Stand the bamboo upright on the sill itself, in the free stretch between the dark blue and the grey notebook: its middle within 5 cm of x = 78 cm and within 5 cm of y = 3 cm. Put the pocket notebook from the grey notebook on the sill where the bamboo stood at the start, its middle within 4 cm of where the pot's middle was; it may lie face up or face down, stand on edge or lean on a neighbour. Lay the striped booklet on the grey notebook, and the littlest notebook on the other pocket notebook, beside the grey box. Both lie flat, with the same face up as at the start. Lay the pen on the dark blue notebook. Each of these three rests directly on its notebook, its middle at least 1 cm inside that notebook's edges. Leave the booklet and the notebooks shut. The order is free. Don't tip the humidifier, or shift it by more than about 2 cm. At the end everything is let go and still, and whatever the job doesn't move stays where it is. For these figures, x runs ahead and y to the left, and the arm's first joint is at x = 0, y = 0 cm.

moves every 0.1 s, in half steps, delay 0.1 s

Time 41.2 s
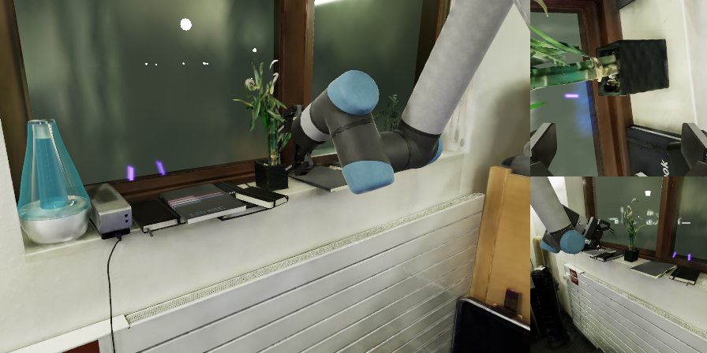C516 R510545462466550580518587453084

R366556325503494500500
R390548335503496500500
R417538356504496501500
R441530389
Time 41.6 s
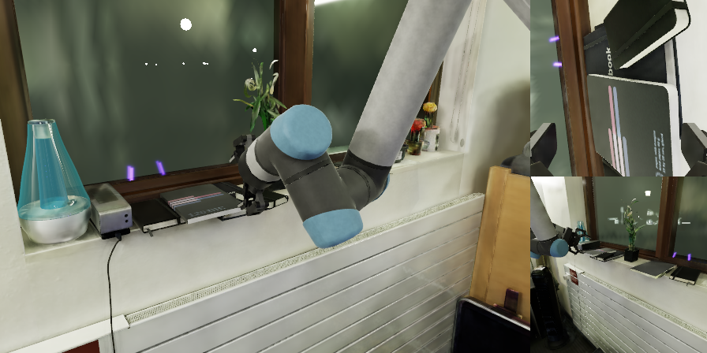C516 R487555431464549580520587456084

R467520431503498500500
R486508469
R496504493
hold
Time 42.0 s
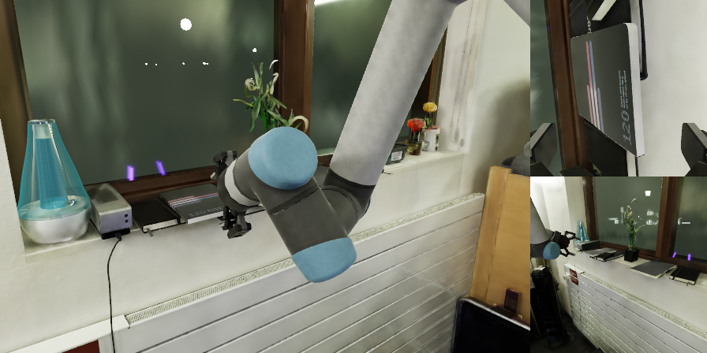C516 R481558419463547580520588457084

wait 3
R494500506503500503500
R480502517511498506500
R463506534521496510500
R455514548531496514500
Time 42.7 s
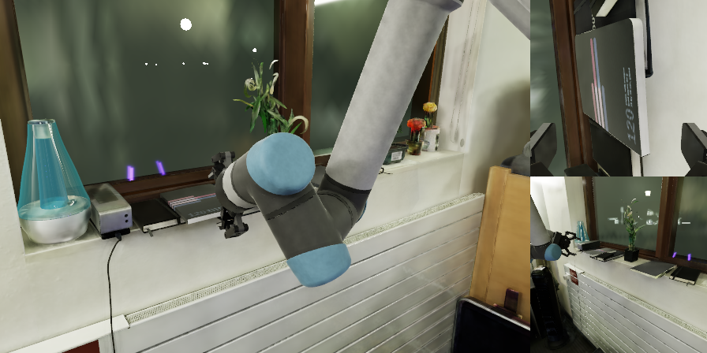C516 R479558420461543581518590461084

R459522553535498518500
R473532547540500520500
R490538538540502520500
R504542527537504517500
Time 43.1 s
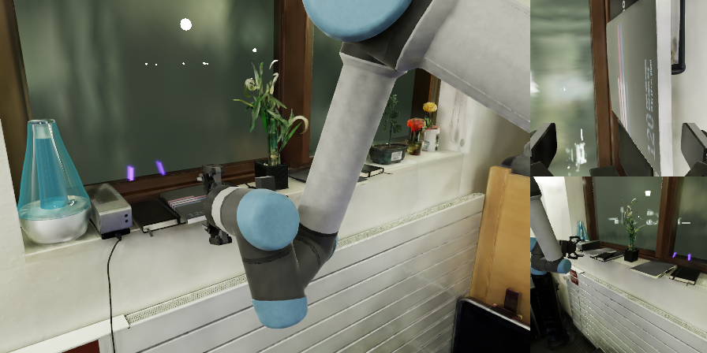C516 R472562429456519588508598483084

R513538518530504513500
R513528510518504507500
R510514504507502501500
R504506501
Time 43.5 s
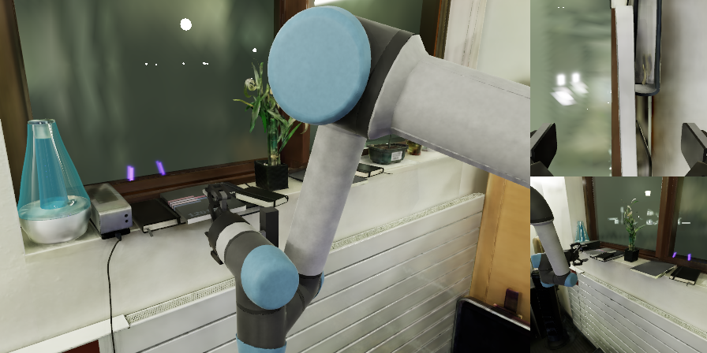C516 R473568432457500590500600500084

hold
hold
hold
R500500503500500500460
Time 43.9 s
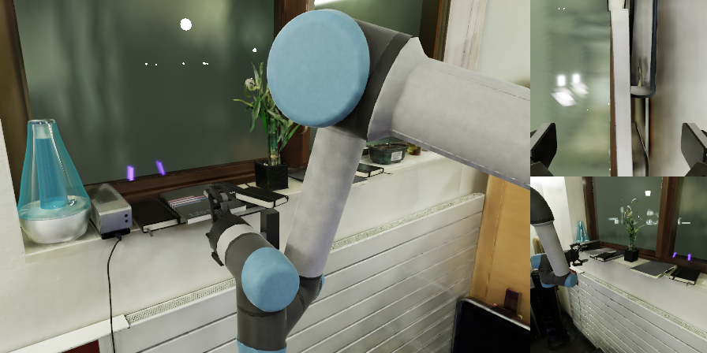C516 R474568432458500591500600500084

R500500503500500500460
R500500500500500500460
R500500500500500500460
R500500500500500500460
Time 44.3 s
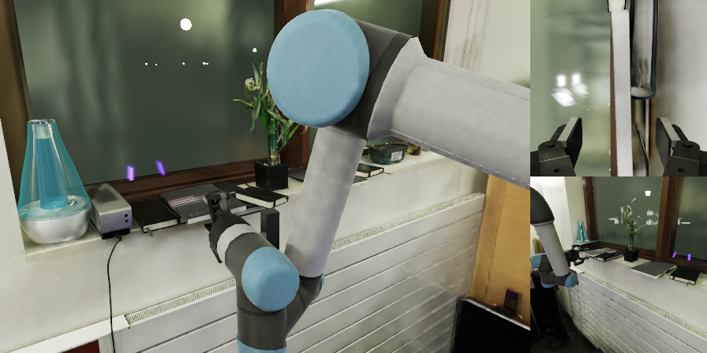C516 R474568432458500591500600500046

R500500500500500500460
R500500500500500500474
R500500500500500500489
R500500500500500500489
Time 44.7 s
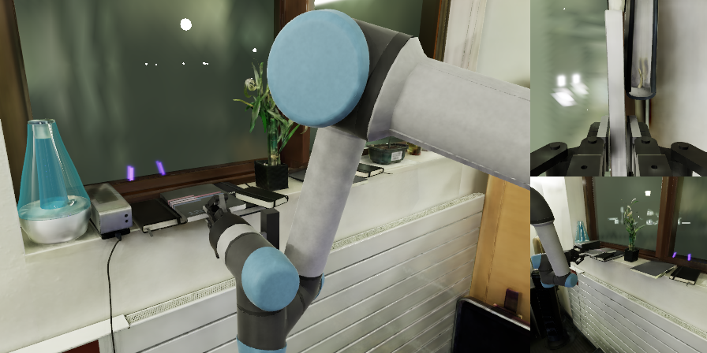C516 R474568432458500591500600500011

R499500499500500500489
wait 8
R504474496
R507448493
R525416483
R541404479
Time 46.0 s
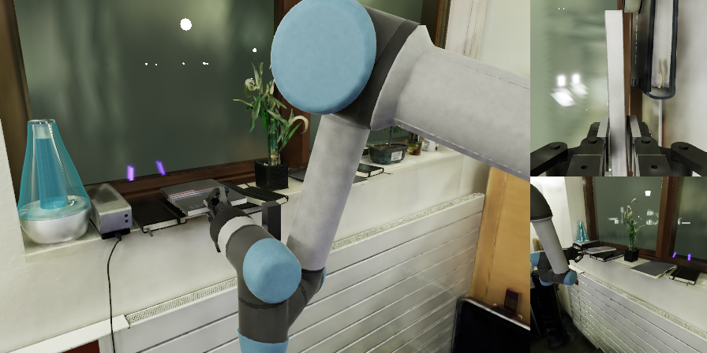C516 R475563431458501591501600500011

R565402471
R575410470
R579418468
R578420470
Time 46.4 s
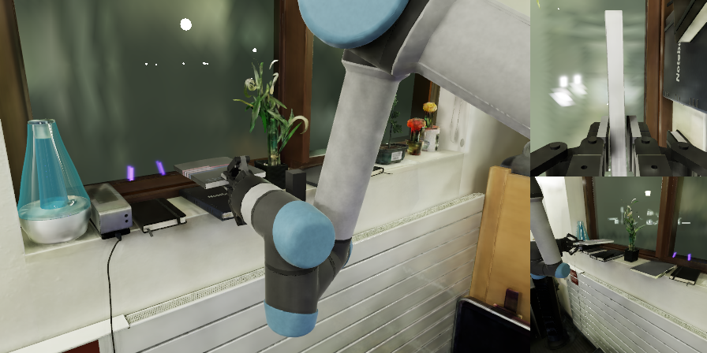C516 R486548426458501591501600499011

R549448481
R521474493
R500494500
R500494500
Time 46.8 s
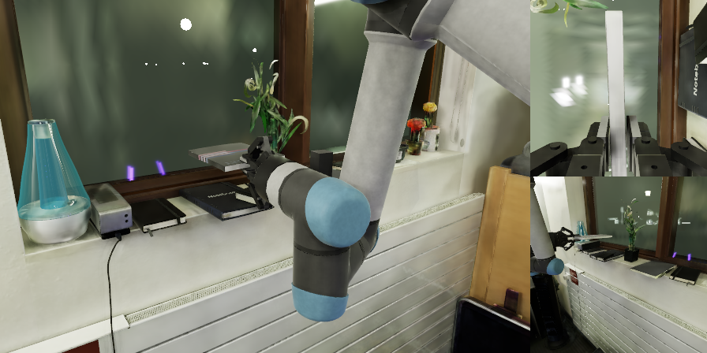C516 R494540423458501591501600500011

R500494500
R500496500
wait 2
R514506511
R551524536500504500490
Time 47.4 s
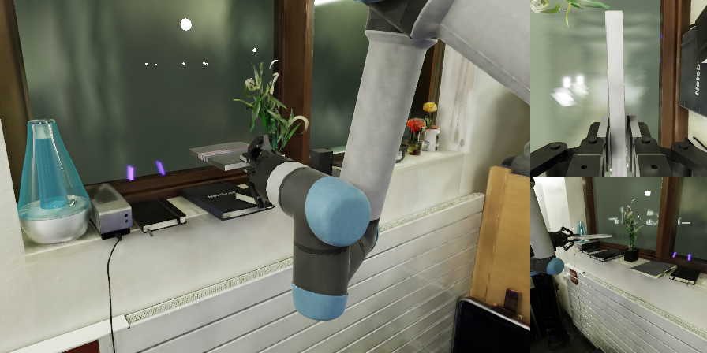C516 R494540423458500591500600500011

R605548567500506500490
R655566583500510500490
R689570580500510500490
R700560560499512499490
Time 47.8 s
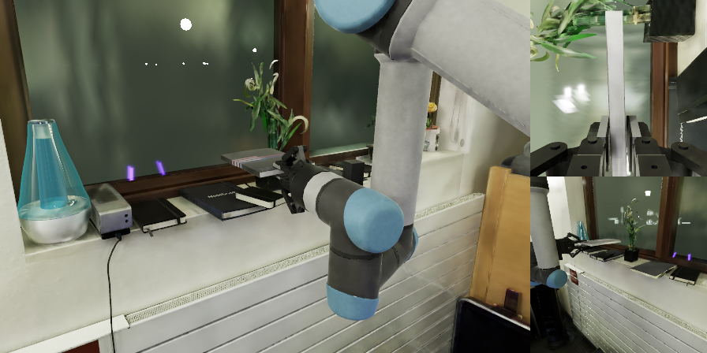C516 R514547434461500592500600500011

R693544536499512499490
R666528515499512499490
R626516501500510500490
R578508495499506499490
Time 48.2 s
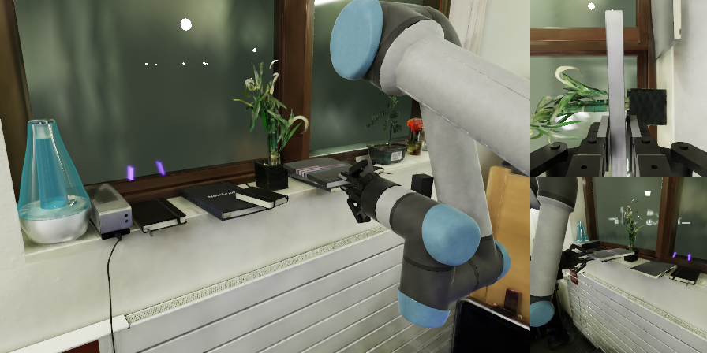C516 R547554441468499595500600500011

R533506496
R510504499
R501506499
R501506499
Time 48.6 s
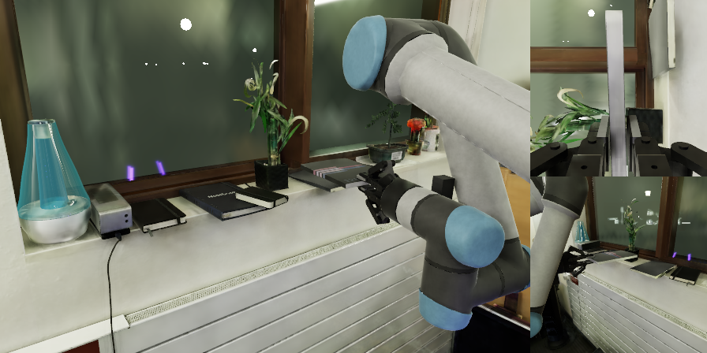C516 R554554441470500595500600500011

R499506499
R500504500
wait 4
R496510521
R490532575500498500490
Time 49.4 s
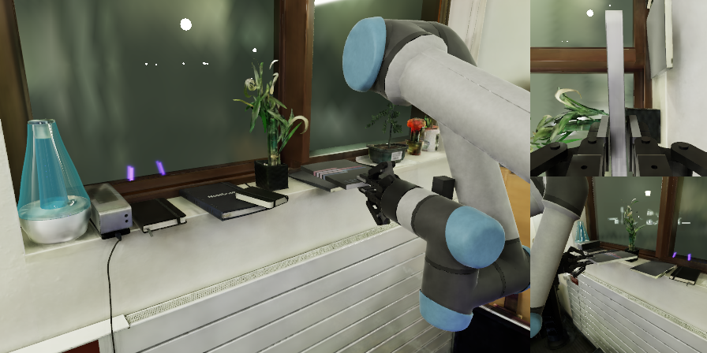C516 R554555441470500595500600500011

R488554643500494500490
R494562688500492500490
R507552687500492500490
R512532636
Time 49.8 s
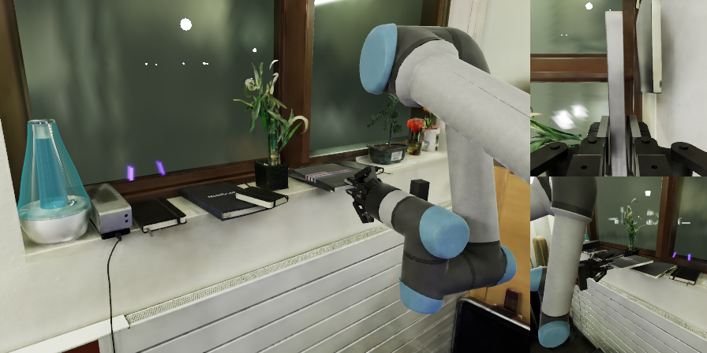C516 R552564466467500594500600500011

R509514565
R503504517
hold
hold
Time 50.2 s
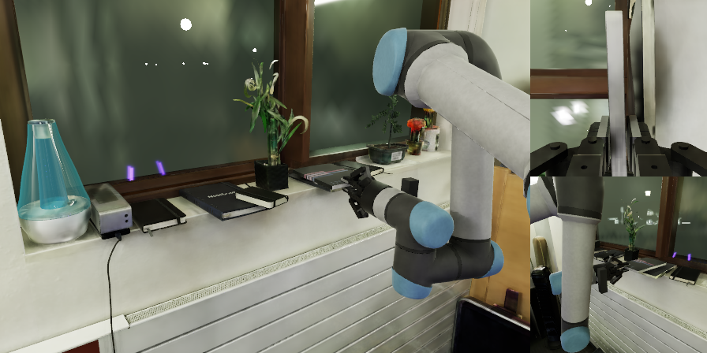C516 R554567479466500594500600500011

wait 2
R499502501
R499506501
R499506504
R500506503
R499504504
R499506501
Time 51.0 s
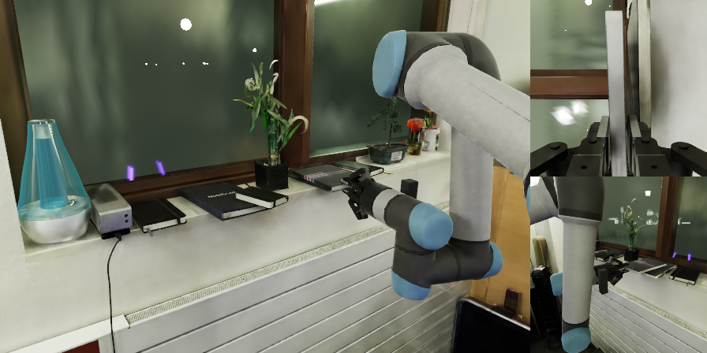C516 R554568479466500594500600500011

R497506503
R499506501
R500504503
R500504503
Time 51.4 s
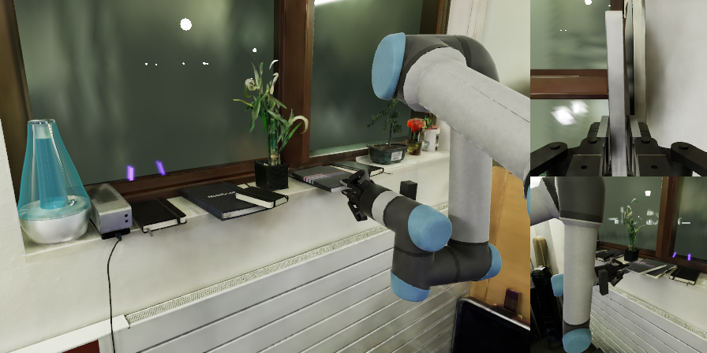C516 R553569479466500594500600500011

R499504504
R497506503
R499506501
R499506501
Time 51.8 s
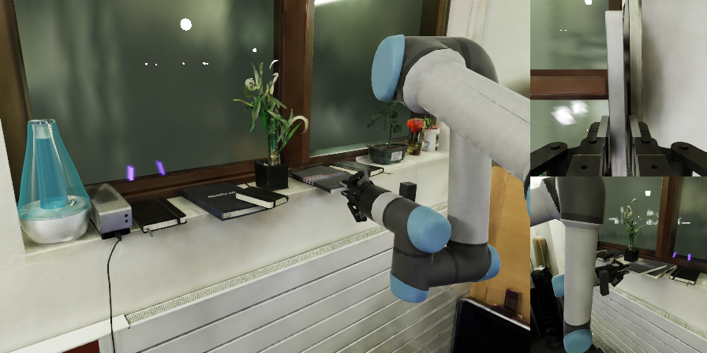C516 R553570480466500594500600500011

hold
hold
hold
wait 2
R500500500500500500540
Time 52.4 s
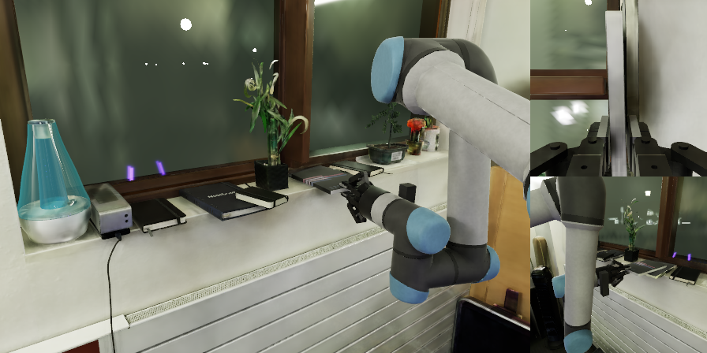C516 R553570480466500594500600500011

R500500500500500500540
R500500500500500500540
R500500500500500500540
R500500500500500500540
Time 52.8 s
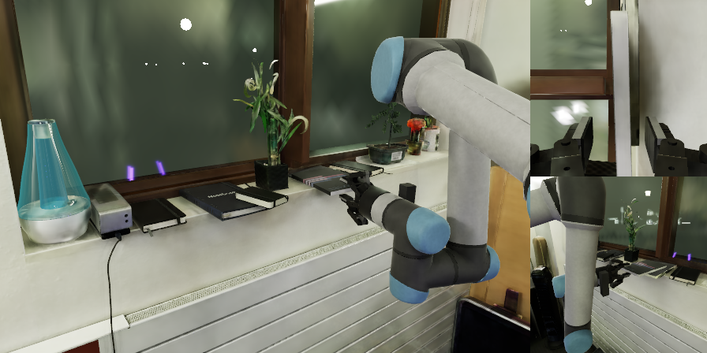C516 R553570480466500594500600500043

R500500500500500500535
R500500500500500500522
R500500500500500500509
hold
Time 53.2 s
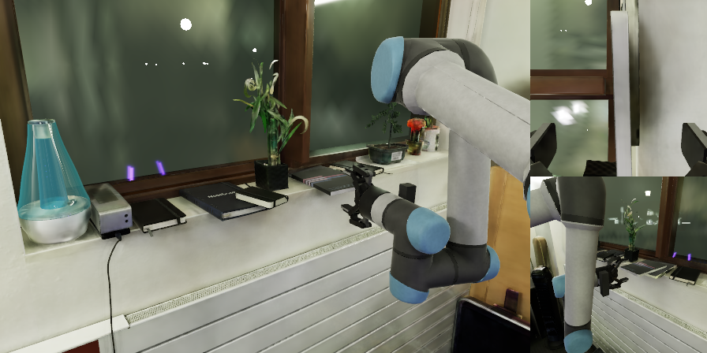C516 R553570480466500594500600500085

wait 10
R508480480
R518460459
R531442469489488494500
R540440494480478489500
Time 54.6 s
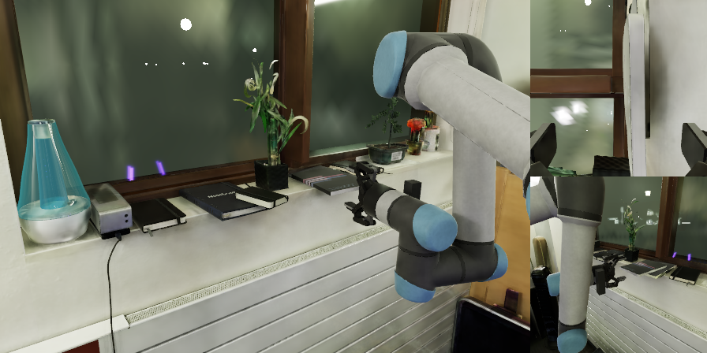C516 R555566476465501594501600499085

R544442518473470485500
R543450525474470483500
R541452529474470483500
R541452529474470483500
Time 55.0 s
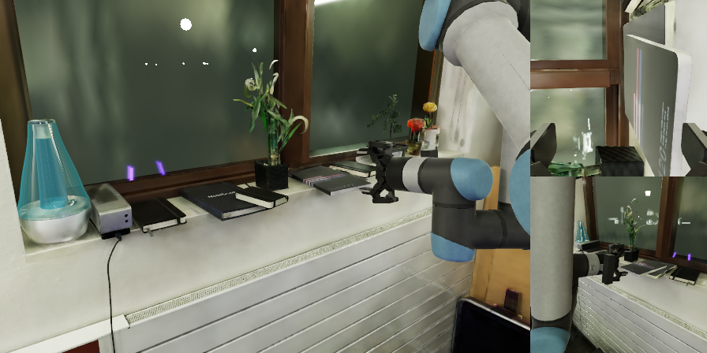C516 R562557478450520584512598484085

R541452527473472485500
R540454525473472485500
R526468514484482490500
R511482506496492496500
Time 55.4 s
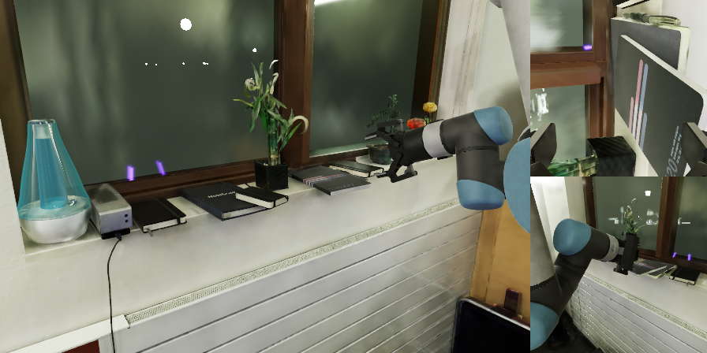C516 R569550483439539569525592471085

R500496500
hold
hold
hold
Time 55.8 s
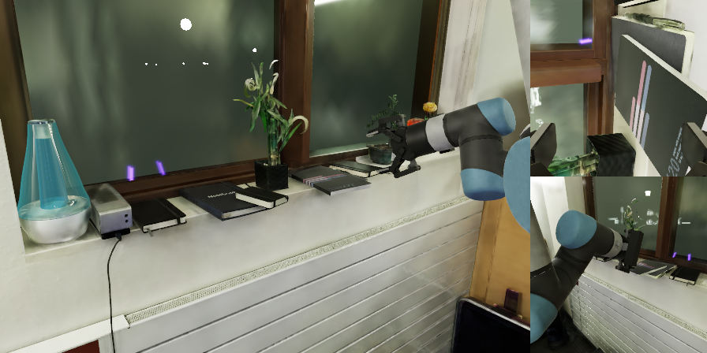C516 R570549484438540568526592470085

R517518525499498499500
R553564578496494496500
R587604620494492494500
R584598608494492494500
R547552558
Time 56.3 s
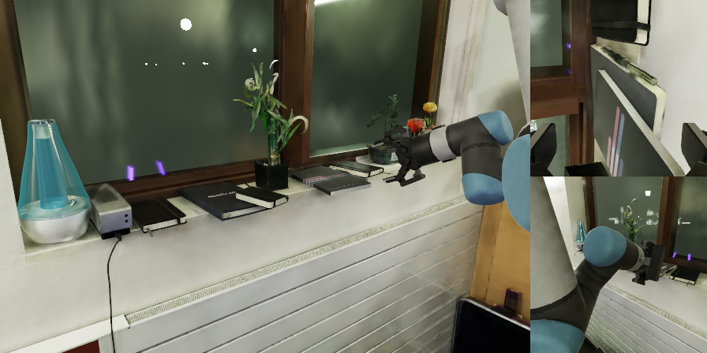C516 R580561498437543565530590469085

R513514515
hold
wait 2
R500502506501502501500
R497500520506504506500
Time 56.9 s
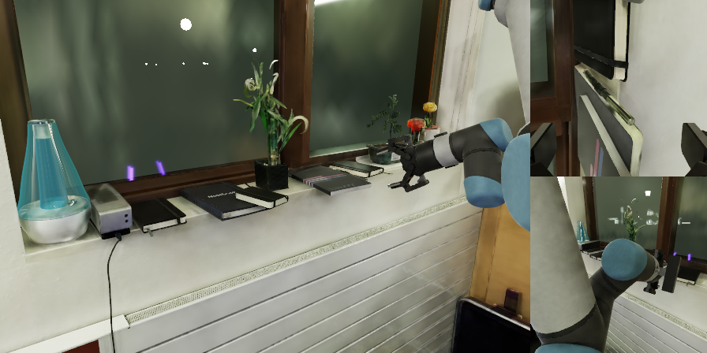C516 R584565502437544564531590469085

R495500537511506511500
R490502550518506515500
R485506552523504520500
R478512545526502522500
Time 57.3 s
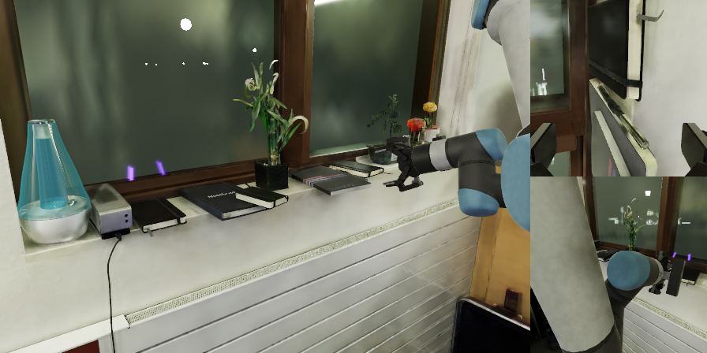C516 R583565509436534569524594476085

R472520531526500525500
R466528514524498524500
R466534500521496524500
R467534490517494520500
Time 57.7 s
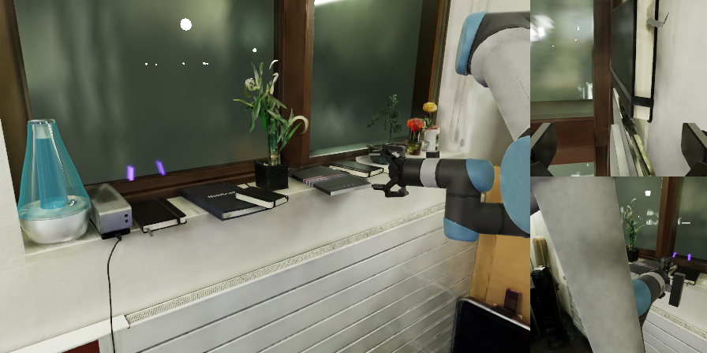C516 R578568514433512573509599491085

R473532485514494517500
R482522487509496508500
R491512492504498504500
R497504497
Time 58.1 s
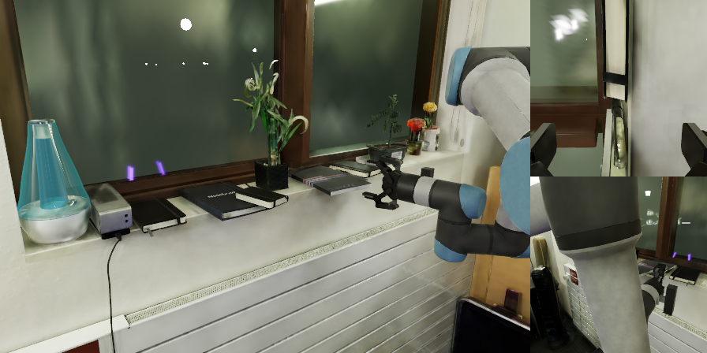C516 R574573512430500572500600500085

hold
hold
hold
R500500500500514500460
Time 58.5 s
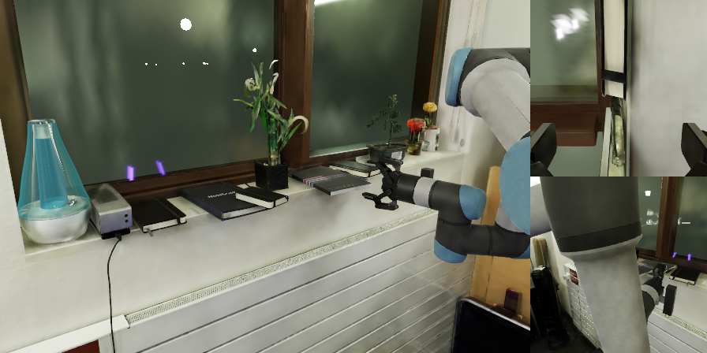C516 R574573512430500572500600500085

R500500500500528500460
R501500499500524500460
R500498500500510500460
R500496500500500500460
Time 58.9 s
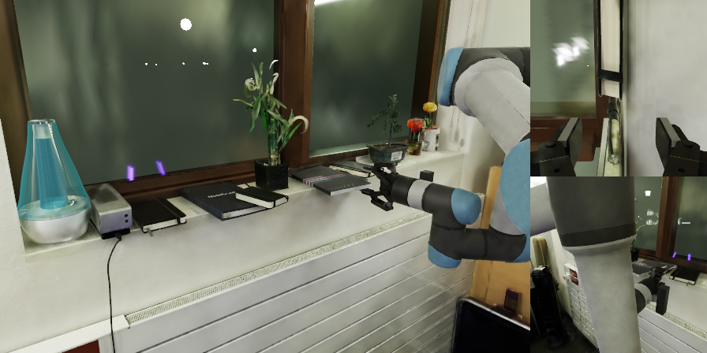C516 R574574512439500580500600500046

R500496500500500500460
R501496501500500500474
R501494501500500500490
R501496501500500500492
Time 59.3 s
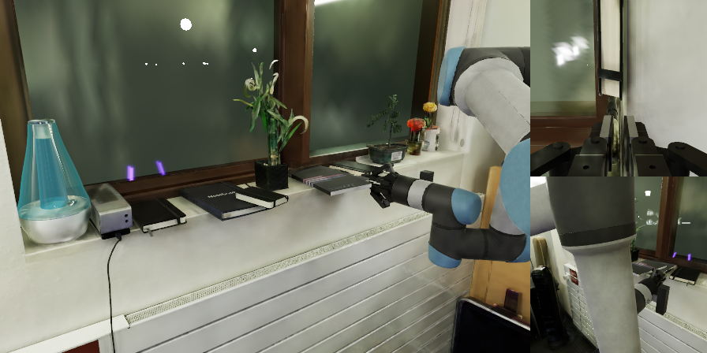C516 R574574512439500579500600499008

R500496500500500500492
R501498501500500500492
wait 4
R500470497
R500442494
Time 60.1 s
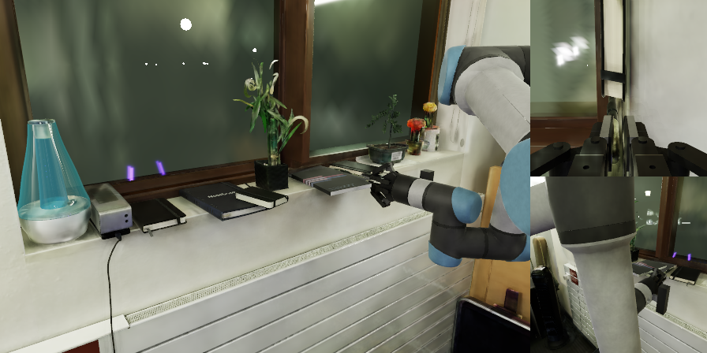C516 R574573512439500579500600499008

R489414466
R480412441
R471410418500502500492
R470416414
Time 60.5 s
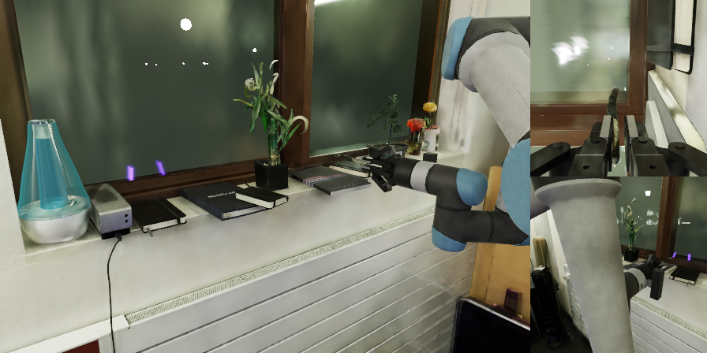C516 R572558505439500579500600499008

R467418411
R467420411500502500492
R467418411
R468418410
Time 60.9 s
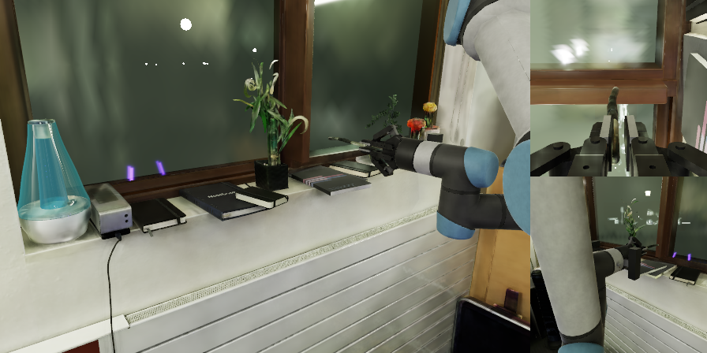C516 R566543489440500580500600499008

R468418410501502499492
R467420408
R466420410500504500492
R467418408
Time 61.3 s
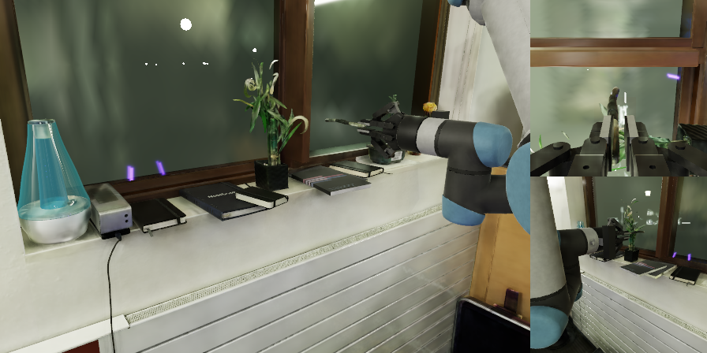C516 R560528473441500581500600500008

R468420412
R471424415
R481454448
R491482477
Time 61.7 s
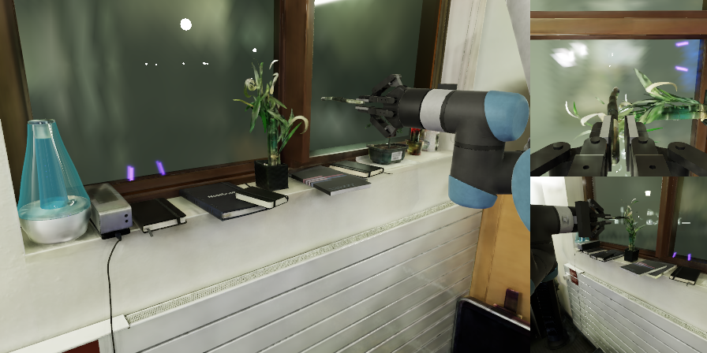C516 R555514458442500582500600500008

hold
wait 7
R494506503
R473520507
R441540514
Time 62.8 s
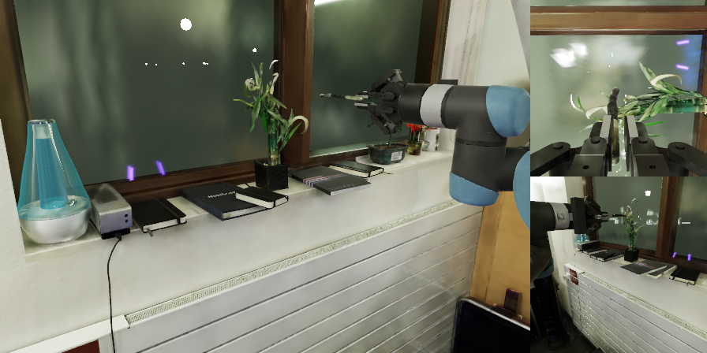C516 R553514457442501582500600499008

R407562515
R378582506
R357602488
R341616464
